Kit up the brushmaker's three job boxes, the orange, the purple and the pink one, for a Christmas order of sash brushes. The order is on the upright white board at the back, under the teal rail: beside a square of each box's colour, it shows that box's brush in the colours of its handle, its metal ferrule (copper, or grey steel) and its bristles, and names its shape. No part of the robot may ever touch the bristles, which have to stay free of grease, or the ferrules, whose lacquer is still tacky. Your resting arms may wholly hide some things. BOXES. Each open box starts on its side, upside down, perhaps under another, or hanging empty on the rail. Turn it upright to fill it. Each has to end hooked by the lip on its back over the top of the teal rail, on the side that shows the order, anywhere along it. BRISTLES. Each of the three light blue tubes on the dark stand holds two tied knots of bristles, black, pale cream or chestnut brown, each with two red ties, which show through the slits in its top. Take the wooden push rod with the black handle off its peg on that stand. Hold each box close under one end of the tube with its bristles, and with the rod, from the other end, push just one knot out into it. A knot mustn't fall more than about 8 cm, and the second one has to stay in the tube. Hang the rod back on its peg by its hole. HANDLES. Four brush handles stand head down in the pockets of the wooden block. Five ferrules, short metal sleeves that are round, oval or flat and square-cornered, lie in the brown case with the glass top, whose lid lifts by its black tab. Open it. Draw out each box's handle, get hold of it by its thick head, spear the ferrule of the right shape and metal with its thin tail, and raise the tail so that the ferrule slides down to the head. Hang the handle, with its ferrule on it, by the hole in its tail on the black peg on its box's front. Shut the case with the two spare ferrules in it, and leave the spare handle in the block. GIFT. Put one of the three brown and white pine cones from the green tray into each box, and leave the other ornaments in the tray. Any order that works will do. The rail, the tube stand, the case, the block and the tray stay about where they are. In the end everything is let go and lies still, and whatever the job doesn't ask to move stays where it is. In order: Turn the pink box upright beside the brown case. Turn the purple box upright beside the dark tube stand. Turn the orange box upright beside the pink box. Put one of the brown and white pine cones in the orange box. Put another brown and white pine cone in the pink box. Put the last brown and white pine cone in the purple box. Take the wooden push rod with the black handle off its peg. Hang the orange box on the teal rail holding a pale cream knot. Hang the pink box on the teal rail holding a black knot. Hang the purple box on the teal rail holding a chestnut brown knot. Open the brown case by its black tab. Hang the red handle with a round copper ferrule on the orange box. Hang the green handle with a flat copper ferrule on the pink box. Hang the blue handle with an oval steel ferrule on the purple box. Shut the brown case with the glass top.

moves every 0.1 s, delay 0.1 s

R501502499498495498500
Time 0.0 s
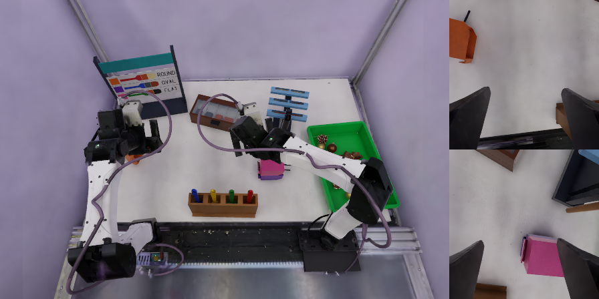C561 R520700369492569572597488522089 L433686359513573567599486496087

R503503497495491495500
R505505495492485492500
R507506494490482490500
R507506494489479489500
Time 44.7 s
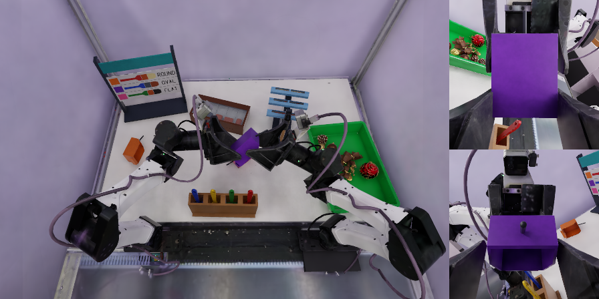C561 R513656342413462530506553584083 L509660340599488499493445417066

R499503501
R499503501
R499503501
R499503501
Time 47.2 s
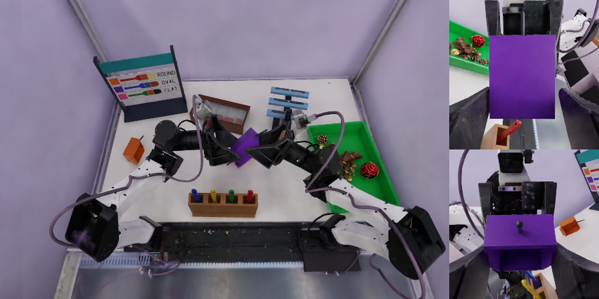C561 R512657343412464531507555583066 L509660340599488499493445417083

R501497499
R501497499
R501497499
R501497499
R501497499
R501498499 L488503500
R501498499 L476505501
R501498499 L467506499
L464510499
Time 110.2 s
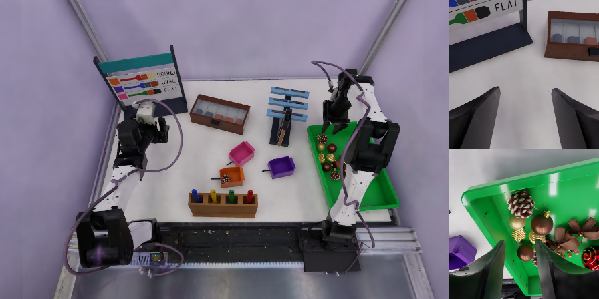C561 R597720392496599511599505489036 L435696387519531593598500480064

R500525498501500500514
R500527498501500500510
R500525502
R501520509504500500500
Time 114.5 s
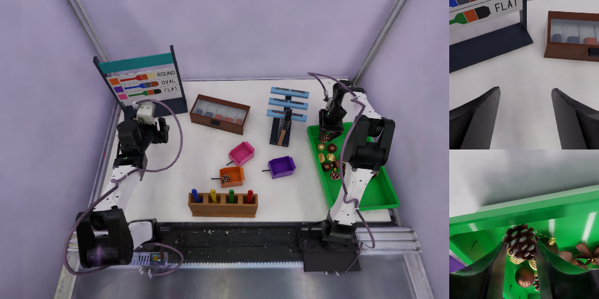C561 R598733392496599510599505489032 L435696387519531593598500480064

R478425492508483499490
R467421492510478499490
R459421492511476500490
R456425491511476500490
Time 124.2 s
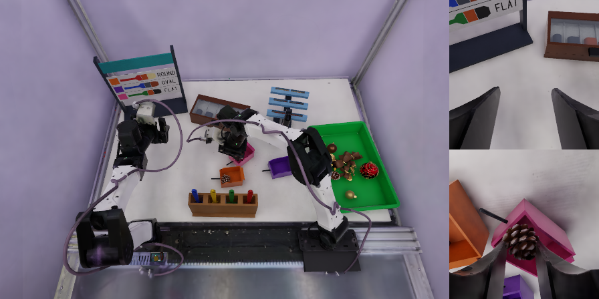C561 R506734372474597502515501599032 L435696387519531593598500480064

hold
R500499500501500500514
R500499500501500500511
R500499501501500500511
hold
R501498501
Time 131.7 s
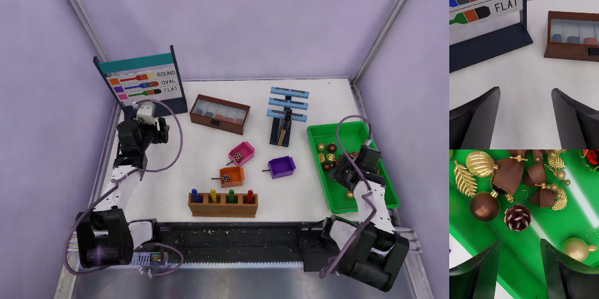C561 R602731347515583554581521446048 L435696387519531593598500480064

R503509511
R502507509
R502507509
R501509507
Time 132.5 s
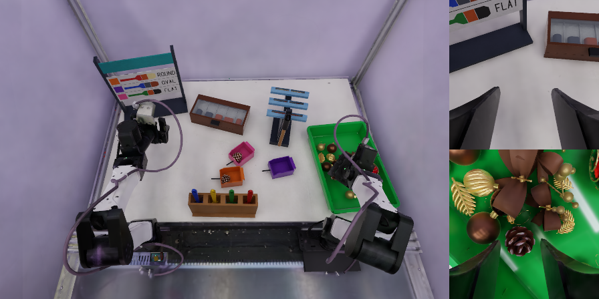C561 R604736352515582555582521446048 L435696387519531593598500480064

R499503502
R498502500
R498503499
R498503498
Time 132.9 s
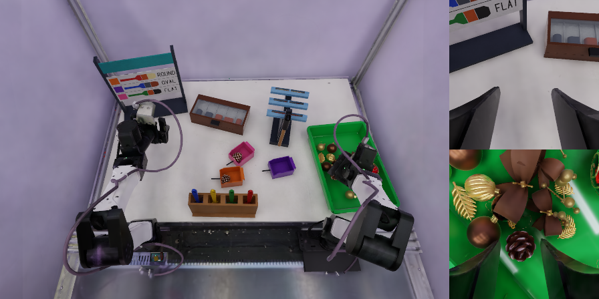C561 R604737353515581556582522447048 L435696387519531593598500480064

R498503498
R500501499
hold
hold
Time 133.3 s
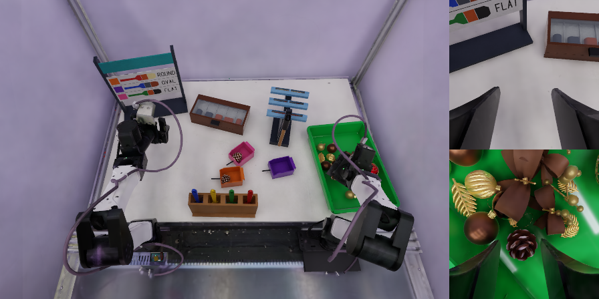C561 R603737353515582556582521447048 L435696387519531593598500480064

hold
hold
hold
R500500500500500500460
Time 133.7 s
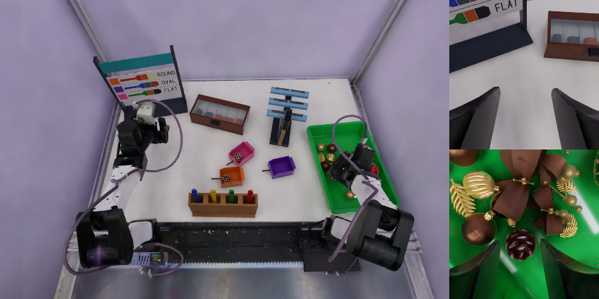C561 R604737353516582556582521447048 L435696387519531593598500480064

R500500500500500500460
R500500500500500500461
R500500500500500500472
R500500500500500500472
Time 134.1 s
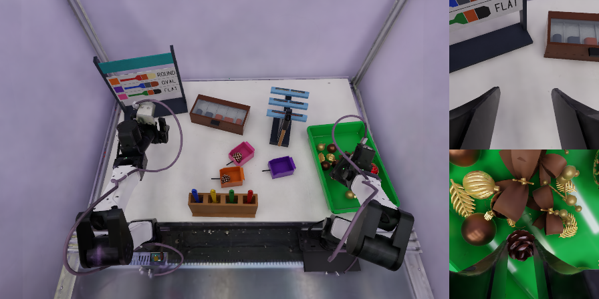C561 R604737353516582556582520447028 L435696387519531593598500480064

R500500500500500500472
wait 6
R498485495
R497470490
R494458488500498500490
R493451489501495499490
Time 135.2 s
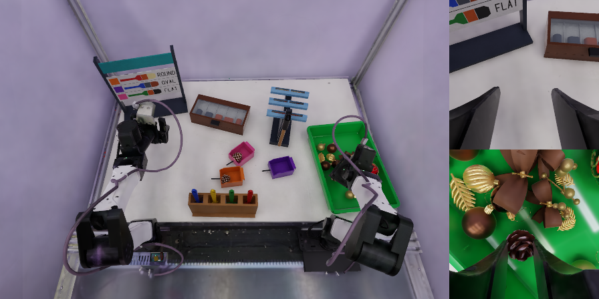C561 R603734351516582556582521447028 L435696387519531593598500480064

R485462490498487499490
R476475488496480498490
R468484491495474498490
R464485495497471497490
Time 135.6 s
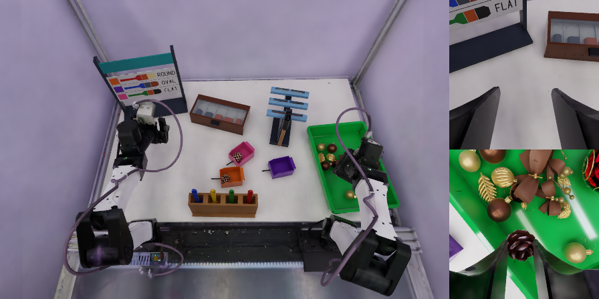C561 R600722350513580559587519454028 L435696387519531593598500480064

R462484500499470497490
R461483503501470497490
R460485504501470497490
R460486505502470497490
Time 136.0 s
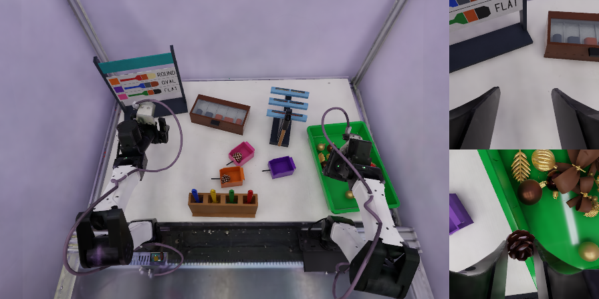C561 R589720350499581559597516479028 L435696387519531593598500480064

R460487506502470497490
R459489507502471498490
R459490508502471498490
R458491509502471498490
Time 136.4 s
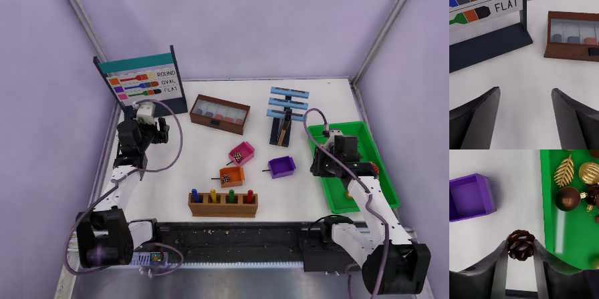C561 R577718351485581557599513507028 L435696387519531593598500480064

R457490511503471499490
R457489513505471499490
R457488515505471500490
R457489517505470501490
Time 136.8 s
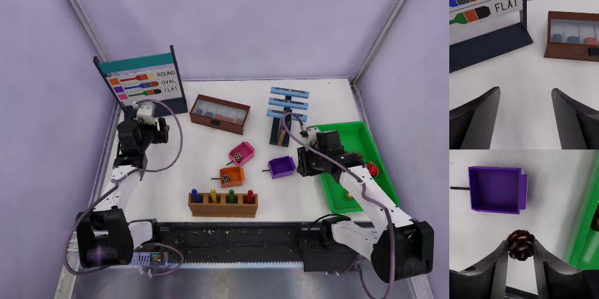C561 R565719352473583548594511533028 L435696387519531593598500480064

R457492518504470502490
R459494519503471503490
R469493514503477504490
R474494515502479505490
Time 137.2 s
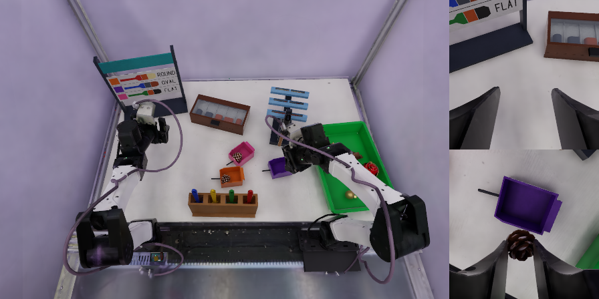C561 R554721355462584539583512555028 L435696387519531593598500480064

R478496515501480506490
R478498515499480506490
R483497512500484506490
R487497508501488506490
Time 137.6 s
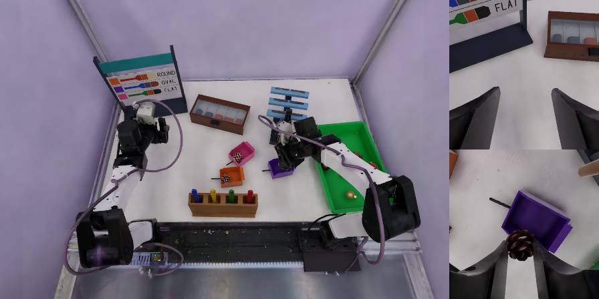C561 R548723359456585529573515566028 L435696387519531593598500480064

R490496505502491506490
R492498506502492505490
R493500507501493505490
R495501507501493504490
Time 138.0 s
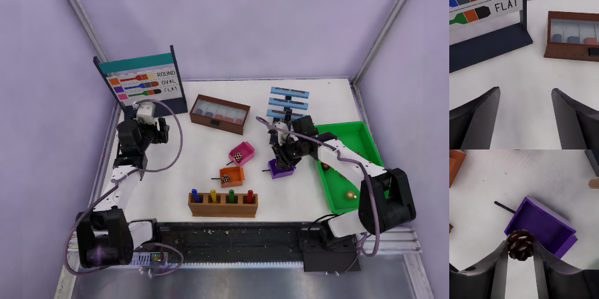C561 R546725359452584525568518571028 L435696387519531593598500480064

R495501507501494505490
R495499507502495505490
R494496507502495505490
R495494505502496504490
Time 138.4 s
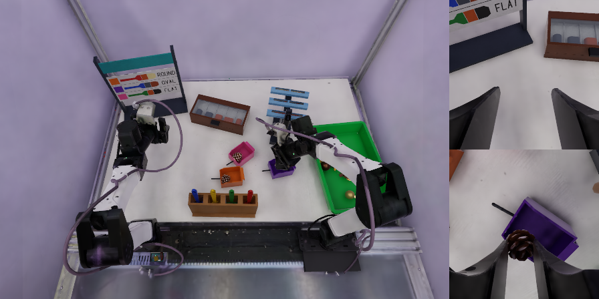C561 R546727360451584523566519572028 L435696387519531593598500480064

R495494504502496504490
R496493504502497504490
R496493504502497504490
R496493504502497503490
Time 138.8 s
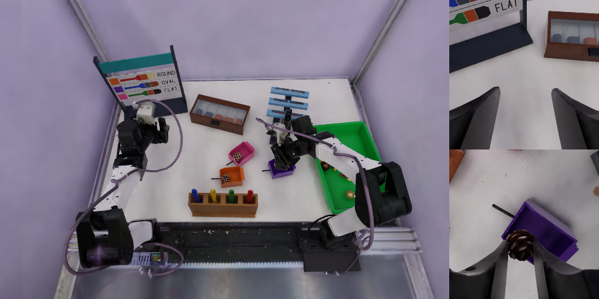C561 R546727360450584522565520573028 L435696387519531593598500480064

R497494504502498502490
R498495503
R499498501
hold
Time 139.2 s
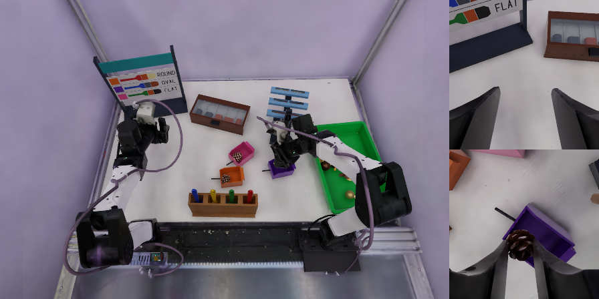C561 R545726361447582522563520575028 L435696387519531593598500480064

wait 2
R501507500
R501513500
R501518500
R501519497
R502521494
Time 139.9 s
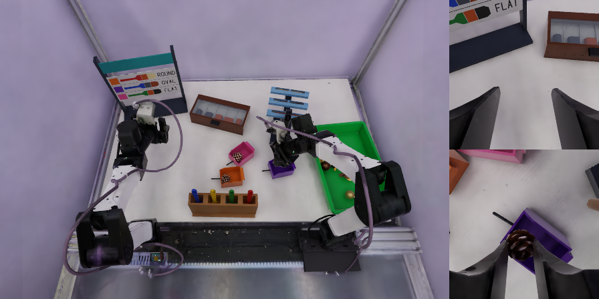C561 R544727362447581524563519575028 L435696387519531593598500480064

R502519494
R502519495
R503520494
R503519493
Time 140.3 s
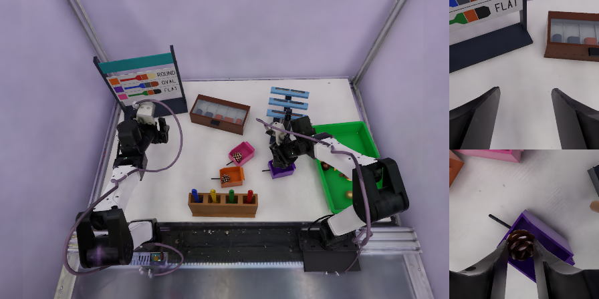C561 R544730363447581524563519575028 L435696387519531593598500480064

R503519493
R503515493
R503513493
R503511493
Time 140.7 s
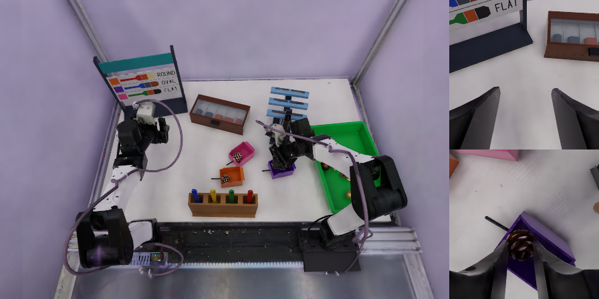C561 R544732363447581524563519575028 L435696387519531593598500480064

R503511492
R503511492497500499490
R503510492497500499490
R502505495
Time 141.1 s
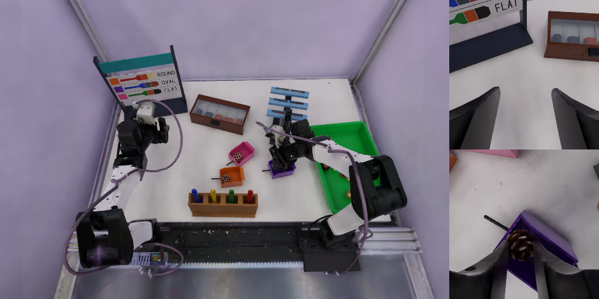C561 R544734362447581523563520575028 L435696387519531593598500480064

R501502498
hold
hold
hold
R500499500500500500514 L509506495500506500518
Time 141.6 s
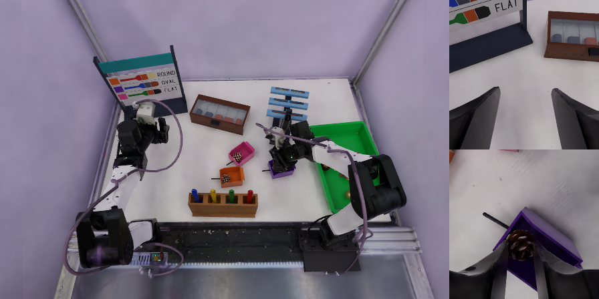C561 R545735361447582522563520575028 L435696387519531593598500480064

R500499500500500500511 L517512489500512501518
R500499500500500500511 L527520481499519501513
L535524476499524502500
L529515482501520501500
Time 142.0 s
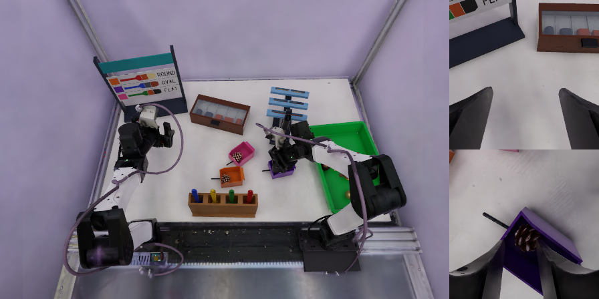C561 R545735361447582522563520575038 L439700384526533591596500472081

R500484500 L530512483502520501500
R500469500 L530512482503521501500
R500463500 L529513482502520501500
R498457505507504500500 L533517478502523501500
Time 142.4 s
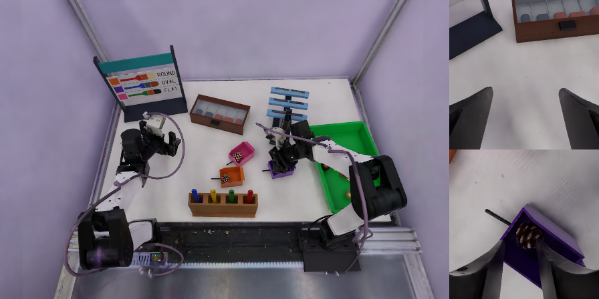C561 R545733360448582521563521575038 L445705379541534585590500457081

R498460503511507499500 L537518476502525501500
R499474499508507499500 L531516480502521501500
R500480501510512498500 L533519478501523501500
R501488503512516498500 L533521476500524501500
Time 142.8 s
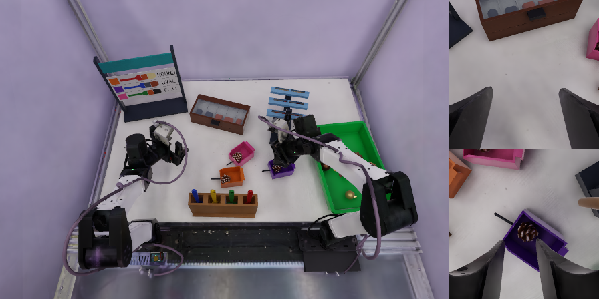C561 R544721363447578532565513575038 L453709374555534576581501441081

R502493503510515498500 L528519479500520501500
R501486511514517500500 L531522475499522500500
R501481518518519502500 L533523474500524500500
R501486516515517502500 L528520478500520500500
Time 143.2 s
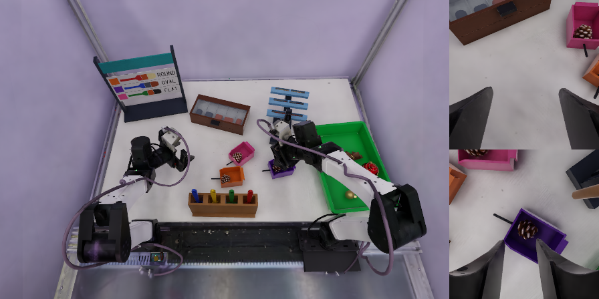C561 R545719361452576544573506568038 L460714369567535565569501428081

R501484516516518503500 L530522474500522500500
R502481520518520504500 L531521472500524500500
R502484517516517503500 L527517476500520500500
R502481518517519504500 L529521472499522499500
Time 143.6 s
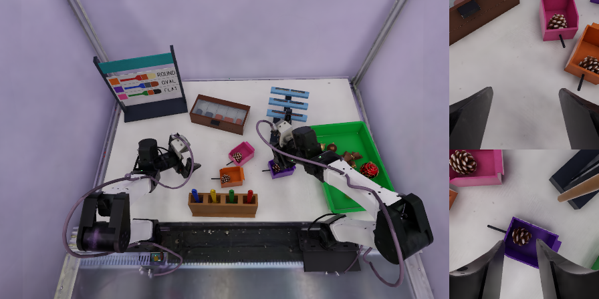C561 R545717363458569559580499560038 L468720364578536552555501416081

R503478521519521505500 L531521470500523499500
R503481518517518505500 L526519474500520499500
R504479518518519505500 L528521471499522499500
R505476520520521506500 L529520470500523499500
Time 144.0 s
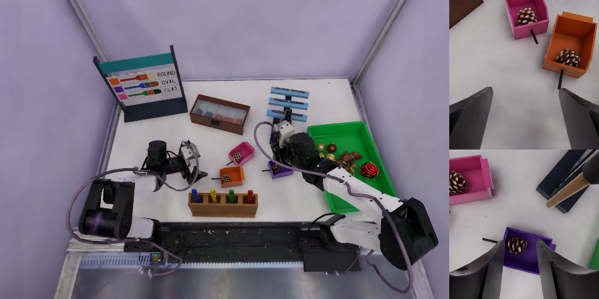C561 R545715366465560572587493549038 L476725358585537537539501408081

R504477518517518506500 L525517473500520498500
R505476517519520507500 L525515474500519498500
R507474519521522507500 L523511478501518498500
R505477515518519507500 L520508482500515498500
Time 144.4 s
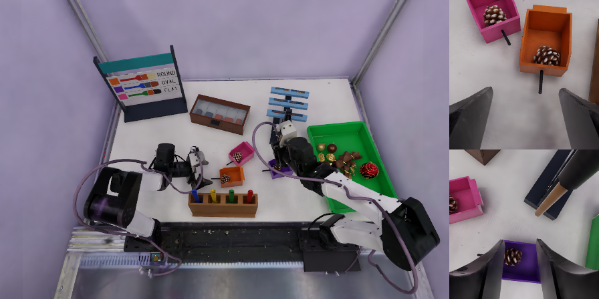C561 R546713369473550583592489536038 L482731352590537522524500403081

R506475516519521508500 L514505486500511498500
R509474517520523509500 L507498494501507497500
R509475517522525509500 L506496496501505497500
R510475515522526509500 L505496496500505497500
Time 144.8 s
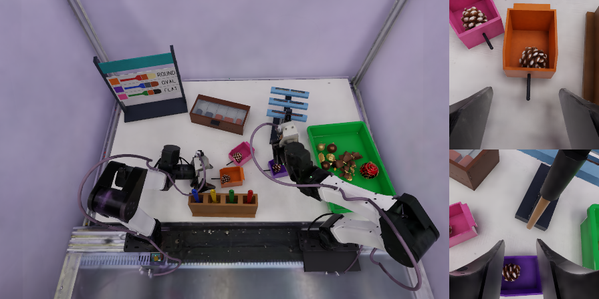C561 R546709372484536592597488522038 L485733349591538515517500401081

R510475513519522509500 L505497496500504497500
R510474511518521509500 L504498496499504498500
R510475509517519509500 L503499496499503499500
R509478507516518509500 L502500497
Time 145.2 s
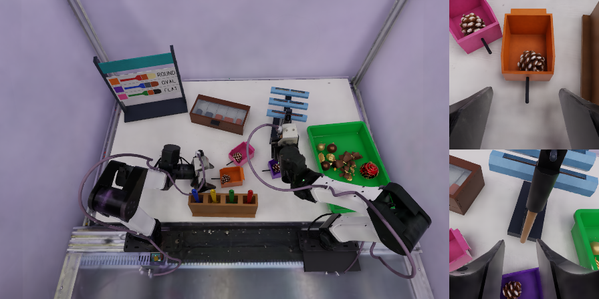C561 R547705375498521598599489504038 L486732349593536513514501401081

R508483505513515507500 L501501497
R509482504513515507500 L500503497
R508482503513516506500 L499503498
R507484502511514505500 L499502498
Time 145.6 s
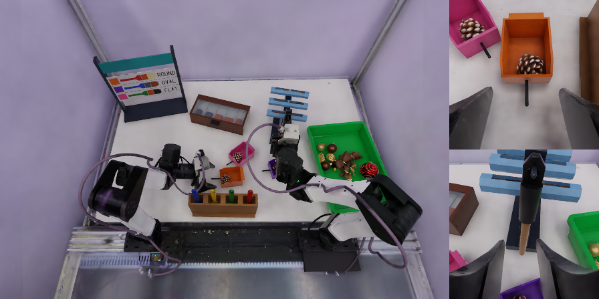C561 R548702377509511599600495492038 L487732349593535512512501401081

R506487500508511505500 L499502499
R506487500506508504500
R505489499505506504500
R503492499503505503500
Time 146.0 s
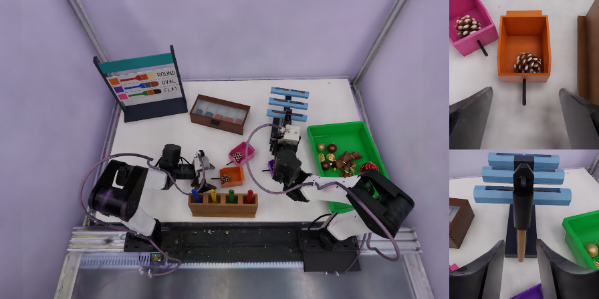C561 R550700378516505599599497484038 L487732348593535511512500401081

R502494499502504502500
R501496499502503502500
R500496499502503502500
R499496499
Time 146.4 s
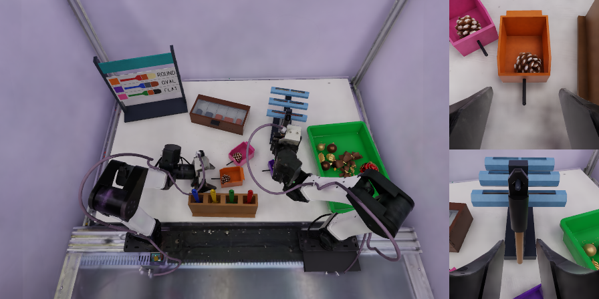C561 R550699378518504598598499482038 L487732348593535511512500401081

R499498500
hold
R499499501
R499499501
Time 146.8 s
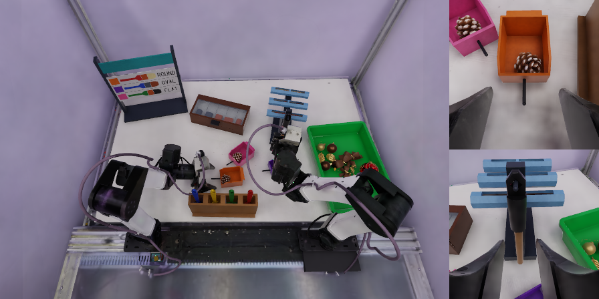C561 R550699377520503598598500480038 L487732348593535511512500401081

R499498501
R499498501
R499499501
hold
hold
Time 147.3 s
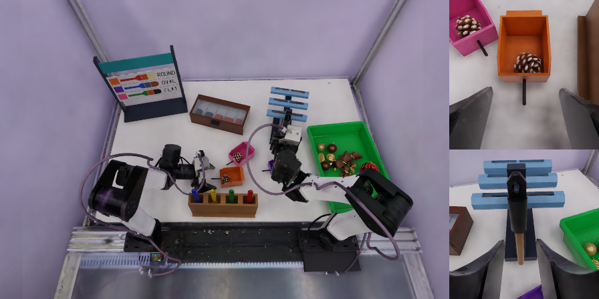C561 R550699378520503598598501480038 L487733348593536511512500401081

hold
R501501509 L506501502
R502501516 L511502502
R502501518 L513502503
R503501518 L509500504
R502500515 L504497506
R501499514 L501496506
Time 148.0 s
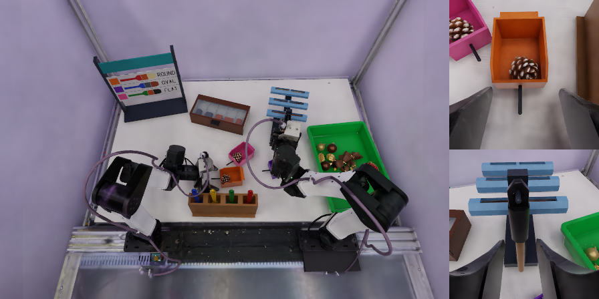C561 R551699382521503598598500479038 L489734347593537510511499401081

R501499512 L501497505
R501499511 L501497504
R501500510 L501497504
R502500511 L501498503
